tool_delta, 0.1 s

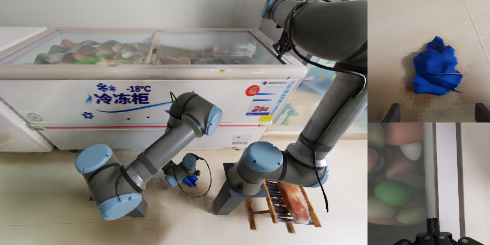R 577 357 877, 14 97 18, 99 -14 2, 0. L 56 1019 450, 7 97 23, 96 0 -28, 88. Camera 1220, 1 73 68, 100 -1 0

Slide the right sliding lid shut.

R500500500500500500501 L500500500500500500501
